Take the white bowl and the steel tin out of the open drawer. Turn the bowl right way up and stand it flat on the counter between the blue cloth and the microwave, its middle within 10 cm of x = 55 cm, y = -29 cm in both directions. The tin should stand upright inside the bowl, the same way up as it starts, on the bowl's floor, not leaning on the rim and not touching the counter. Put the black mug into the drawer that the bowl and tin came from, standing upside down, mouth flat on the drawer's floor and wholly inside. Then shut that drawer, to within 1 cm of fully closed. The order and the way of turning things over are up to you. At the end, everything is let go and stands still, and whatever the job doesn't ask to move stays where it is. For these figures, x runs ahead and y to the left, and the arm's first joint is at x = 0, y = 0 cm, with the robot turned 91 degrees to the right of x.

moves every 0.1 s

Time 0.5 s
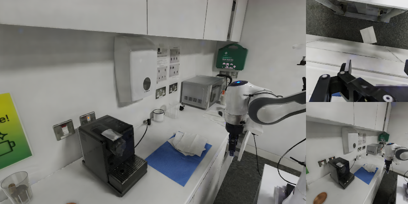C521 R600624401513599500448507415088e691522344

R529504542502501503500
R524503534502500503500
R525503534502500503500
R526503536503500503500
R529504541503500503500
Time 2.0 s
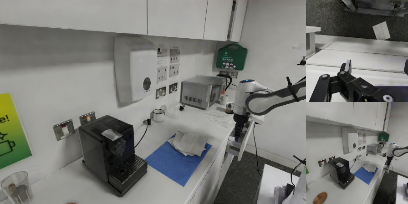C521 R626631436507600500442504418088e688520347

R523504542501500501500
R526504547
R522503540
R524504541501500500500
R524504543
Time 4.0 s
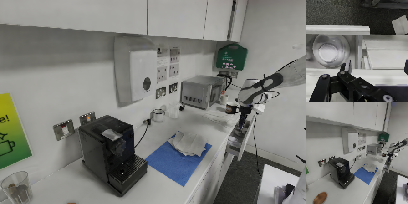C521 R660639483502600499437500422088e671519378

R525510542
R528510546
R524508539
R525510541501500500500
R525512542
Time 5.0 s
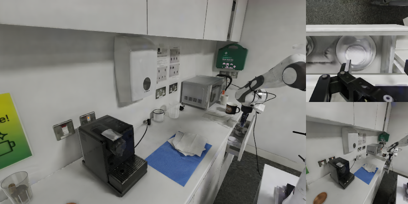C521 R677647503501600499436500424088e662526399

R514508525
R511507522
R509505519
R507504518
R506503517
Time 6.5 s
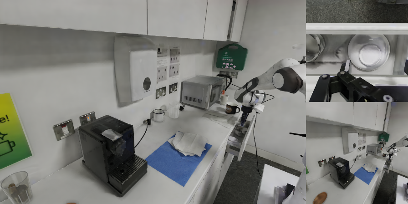C521 R683651513500600501436501423088e661531408

hold
hold
hold
hold
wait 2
R504514502
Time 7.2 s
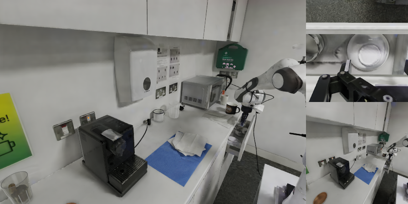C521 R682651512500600500436500423088e661532409

R507528504
R509536506
R511543508
R510542509
R508538509
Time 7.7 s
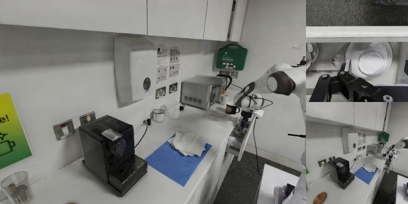C521 R684664512499600497436497423088e661536414

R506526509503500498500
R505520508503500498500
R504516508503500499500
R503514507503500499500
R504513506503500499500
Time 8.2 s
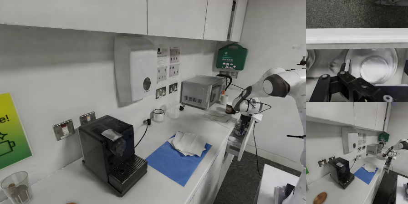C521 R685671512499600497436497424088e660540419

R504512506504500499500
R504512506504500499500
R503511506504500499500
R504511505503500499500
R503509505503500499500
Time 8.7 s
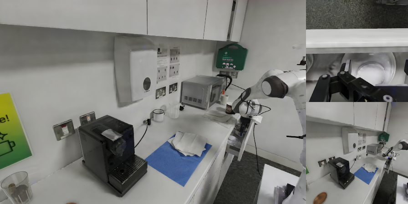C521 R685675512499600497435497424088e660542420

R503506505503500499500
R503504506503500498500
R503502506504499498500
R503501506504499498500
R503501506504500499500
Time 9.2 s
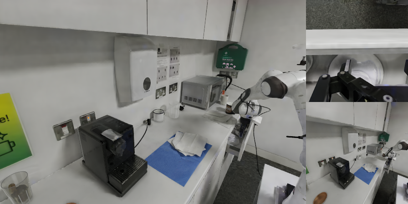C521 R685676512499600497436497424088e660543421

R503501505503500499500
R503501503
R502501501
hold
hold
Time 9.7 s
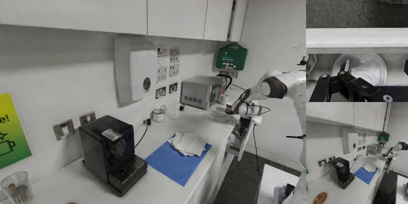C521 R686677514500600500436500424088e660543421

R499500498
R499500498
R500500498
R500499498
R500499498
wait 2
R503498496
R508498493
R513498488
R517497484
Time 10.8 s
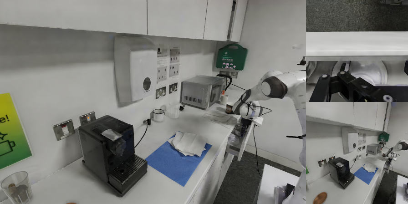C521 R689678512500600499436500423088e661543421

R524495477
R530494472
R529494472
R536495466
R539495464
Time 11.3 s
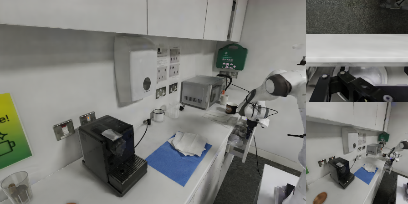C521 R696678506500600500436500423088e664540419

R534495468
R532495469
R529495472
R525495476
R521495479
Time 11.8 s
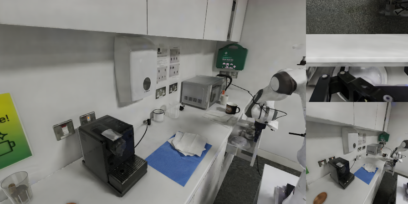C521 R706678498500600500436500423088e668537417

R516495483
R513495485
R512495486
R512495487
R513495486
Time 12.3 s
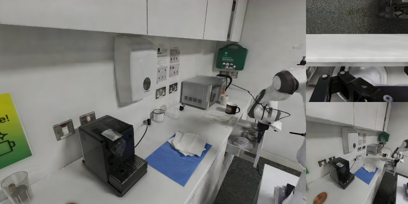C521 R709678495500600500436500423088e670536415

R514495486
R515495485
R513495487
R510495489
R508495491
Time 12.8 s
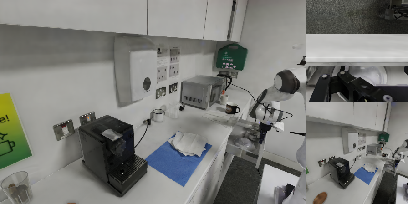C521 R712678493500600500436500423088e671536415

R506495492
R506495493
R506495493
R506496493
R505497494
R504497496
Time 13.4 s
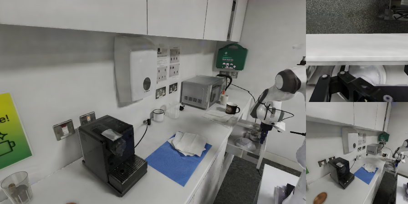C521 R713677491499600500436500424088e671535414

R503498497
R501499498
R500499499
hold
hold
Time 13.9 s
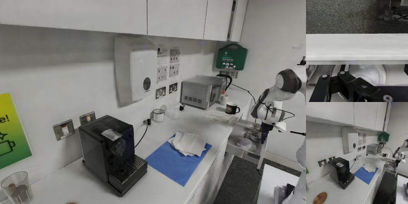C521 R713677491500600500436500423088e671535413

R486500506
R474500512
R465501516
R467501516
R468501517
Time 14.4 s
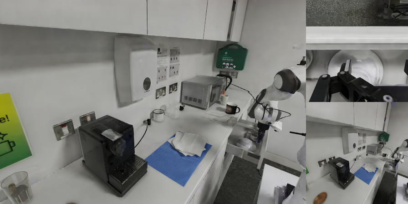C521 R707677493500600500436500423088e669535413

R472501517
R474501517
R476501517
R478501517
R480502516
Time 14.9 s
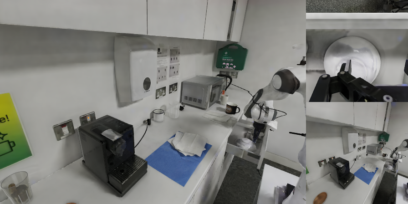C521 R701676495500600500436500423088e667535413

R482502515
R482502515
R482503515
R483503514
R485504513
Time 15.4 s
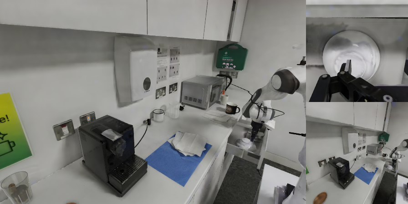C521 R698676497500600501436501423088e666535413

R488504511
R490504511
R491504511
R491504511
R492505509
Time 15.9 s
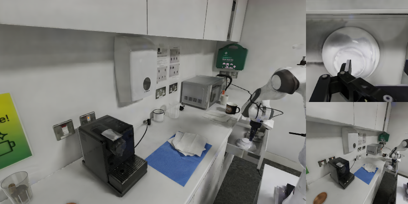C521 R696676498500600500436500423088e665535414

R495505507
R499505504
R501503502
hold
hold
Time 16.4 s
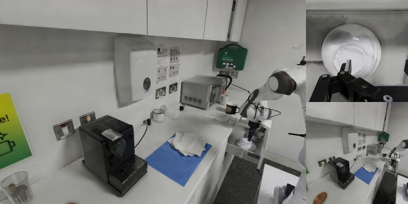C521 R695677500500600499436500423088e665537416

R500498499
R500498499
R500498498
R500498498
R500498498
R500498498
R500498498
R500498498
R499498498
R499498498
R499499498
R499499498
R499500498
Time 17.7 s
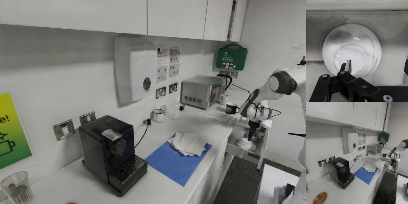C521 R695677500500600500435500424088e665537415

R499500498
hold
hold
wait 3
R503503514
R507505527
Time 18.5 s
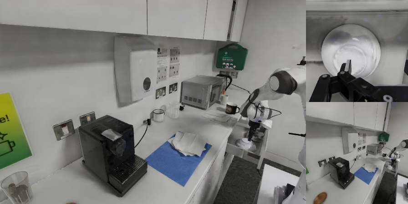C521 R695677499500600499435499424088e665536415

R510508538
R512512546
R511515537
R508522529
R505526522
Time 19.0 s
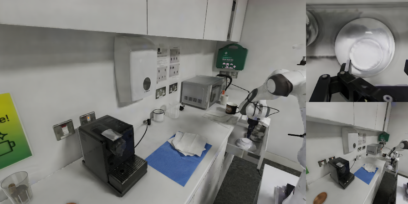C521 R698677509500600500435500424088e666541420

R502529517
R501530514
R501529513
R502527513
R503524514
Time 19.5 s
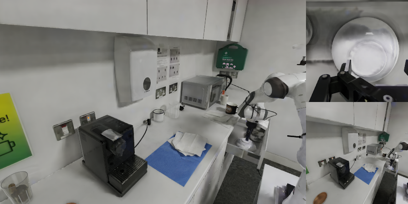C521 R698684509499600498435498424088e666545424

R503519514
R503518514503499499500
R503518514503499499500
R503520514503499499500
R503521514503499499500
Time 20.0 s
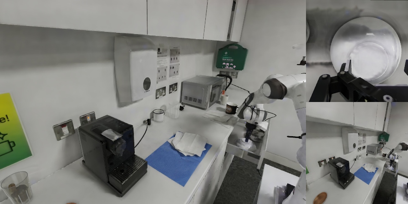C521 R698687509499600497435498424088e666547426

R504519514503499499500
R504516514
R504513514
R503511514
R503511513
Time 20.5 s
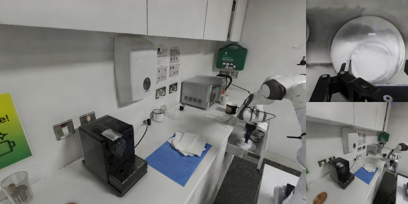C521 R698689510500600499435499424088e666549427

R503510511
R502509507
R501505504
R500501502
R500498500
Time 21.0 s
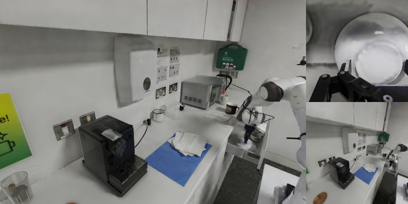C521 R699692513500600500436500424088e666551429

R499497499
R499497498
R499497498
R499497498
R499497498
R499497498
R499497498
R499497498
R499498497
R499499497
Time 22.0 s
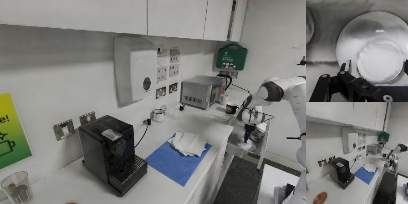C521 R699691513500600501436501424088e666551429

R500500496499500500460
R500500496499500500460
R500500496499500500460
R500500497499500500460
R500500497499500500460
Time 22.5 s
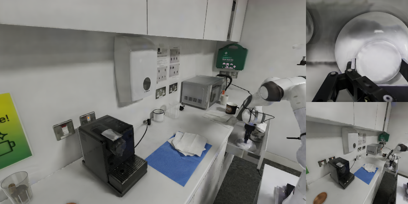C521 R699691513500600500436500424073e666551429

R500500498499500500460
R500500498499500500460
R500500498
R500500498
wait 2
R501486498
R503472498
R503449498500498500490
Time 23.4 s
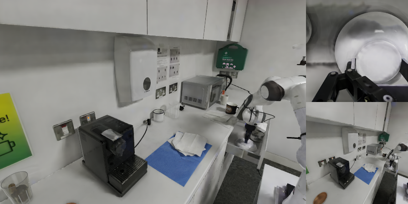C521 R698690512499600499436499424073e667550428

R502428500501496499490
R498413498502493499490
R494407495502490499490
R492407491502488499490
R492410489502487499490
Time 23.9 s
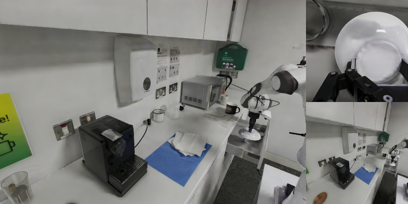C521 R699661511500600498444498417073e668535414

R488415486502485500490
R483418485502483500490
R473438482502483499490
R465457480502483499490
R459473479502484499490
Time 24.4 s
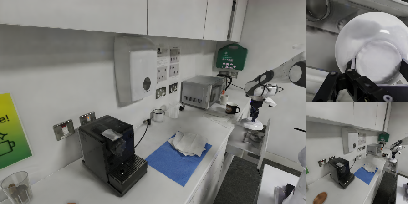C521 R691636504499600498461498408073e670525397

R468485485502487499490
R467491486502488499490
R466493486502488499490
R462494485503487499490
R467493490504489499490
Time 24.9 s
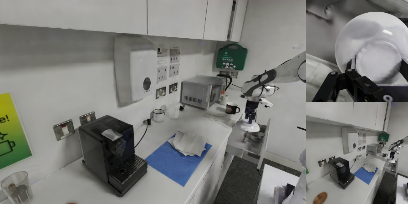C521 R677636495499600496475496403073e669521389

R465493490504489499490
R464493491505488499490
R461493489506487499490
R467493494506489500490
R466493494506489500490
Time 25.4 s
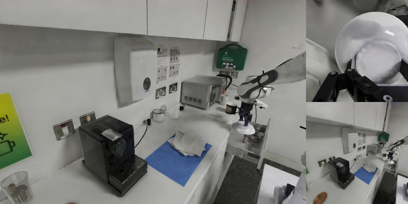C521 R664636487500600494489494401073e669519382

R464494493506488500490
R460494492507487500490
R466494496507489500490
R464494495507489500490
R463494494506489501490
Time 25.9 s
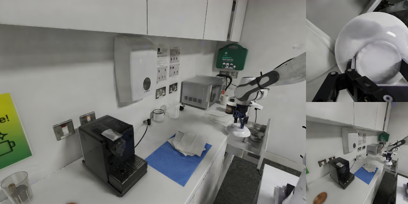C521 R651636480501600494502494400073e669518377

R459494492506487501490
R465494496506489501490
R463494496506489501490
R462494495506489501490
R459494494506488501490
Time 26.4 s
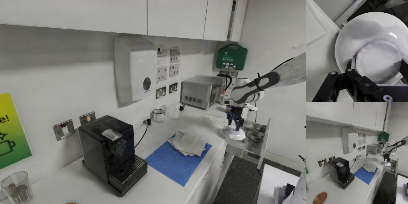C521 R638637472501600494516494401073e669518374

R463494497507489501490
R466493498507490502490
R470493500506491502490
R474493502506492502490
R476493504506494502490
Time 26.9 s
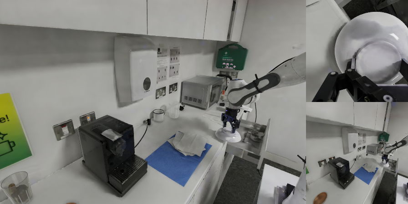C521 R629637467502600495526495404073e668518372

R478493506506495502490
R480493507506495502490
R482493508506496502490
R483493508506496502490
R483493509505496502490
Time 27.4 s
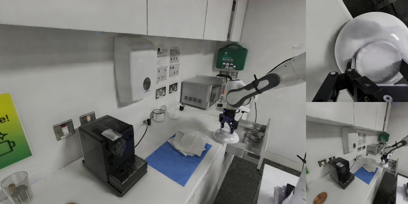C521 R624637464502600495531495405073e668517371

R483493509505496502490
R485493510505497502490
R487493511505498503490
R489493512505499503490
R490493512505499503490
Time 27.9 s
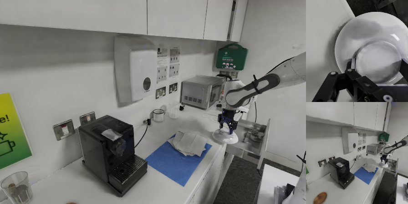C521 R622637464502600495533495406073e667517371

R490493512505499503490
R490493512505499503490
R492494510504499502490
R494496507503500501490
R497497505
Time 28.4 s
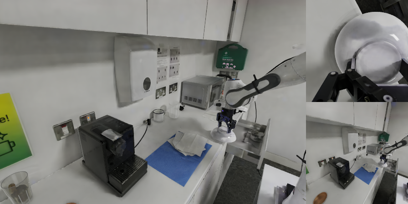C521 R620636466500600500534499406073e668517370

R499499503
R500500502
R501500502
R501500502
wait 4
R499506501
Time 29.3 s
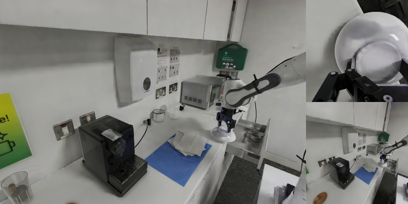C521 R620635467500600500534500406073e668517370

R499510502
R499514502
R500516502
R500516502
R500516501
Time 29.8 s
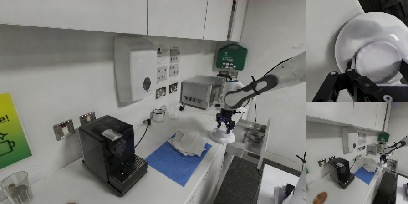C521 R620638467501600500534500406073e666518372

R500515500
R500515500
R500512499
R500509498
R501507498500500501516
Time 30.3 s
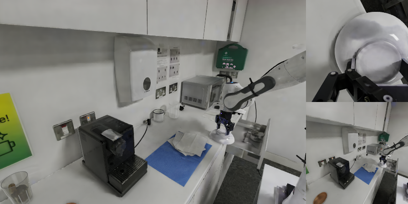C521 R619641468501600500534500406073e665518374

R501505498500500501516
R501505497500500501516
R501505496499500501509
R501506496
R501505496
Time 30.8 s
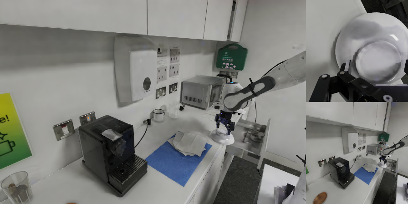C521 R620641468501600500534500406088e665518374

R500505496
R499503497
R499502498
hold
hold
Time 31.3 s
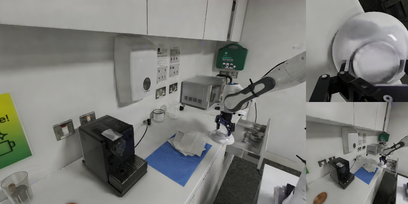C521 R620642467500600500534500406088e665518374

hold
hold
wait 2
R503487500503498496500
R506475499505497493500
R512471497509494486500
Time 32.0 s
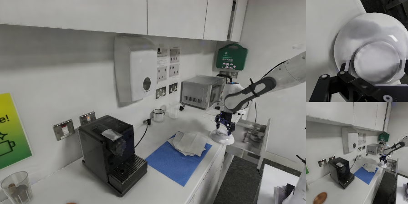C521 R620641468502600502537501407088e666518373

R516471494512493481500
R520474490513493477500
R524479487514493476500
R527482487514493476500
R529483488515493476500
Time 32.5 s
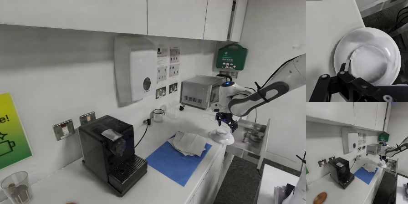C521 R624634466525595519550505413088e668517366

R530484488516493475500
R530484489517493475500
R530485488517493476460
R530486488518493476460
R531488487519493476460
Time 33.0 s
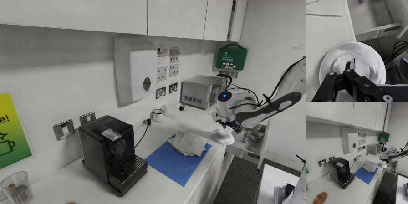C521 R631633461546580539562502421070e669517360

R531489487519492476460
R529490485519492476470
R528491485520492477480
R526492484521491477489
R524493484521491478500
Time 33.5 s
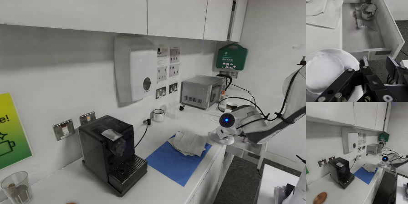C521 R640634453560556557571496430035e667517357

R520495484521490478500
R516497486521490478500
R512500488521490477500
R507503490520490477500
R501507493520490477500
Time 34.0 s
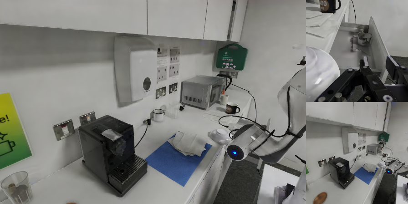C521 R648636445565525572576486437035e658519362

R496511495520490478500
R491516497519490478500
R485520499519490478500
R478524503519491478500
R474528505519492479500
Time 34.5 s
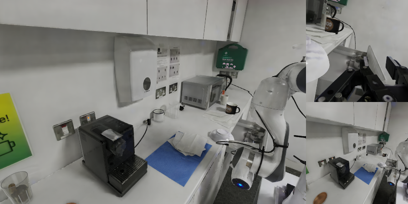C521 R649640441559491580576474441035e635530385

R473531508519492478500
R473531510519492478500
R472529514518490478500
R472525516517490481500
R474519515514490485500
